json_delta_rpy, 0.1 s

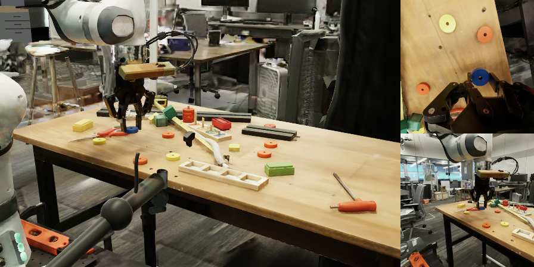R 438 25 73, -1 -1 -100, -93 37 0, 35. Camera -446 -809 437, 78 54 -30, 57 -82 0

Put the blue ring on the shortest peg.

{"arm": {"position": {"x": 12.0, "y": -6.8, "z": 1.5}, "grip": 0.15}}
